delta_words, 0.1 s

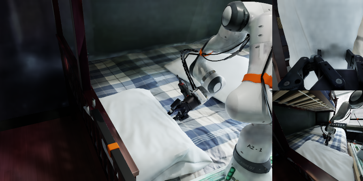R 180 741 999, -81 48 -33, 45 88 16, 52. Camera 856, 0 50 87, 100 0 0

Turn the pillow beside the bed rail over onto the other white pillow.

R left 17 up 4 near 17 tipnear 1 ccw 1 tipleft 3 close 40
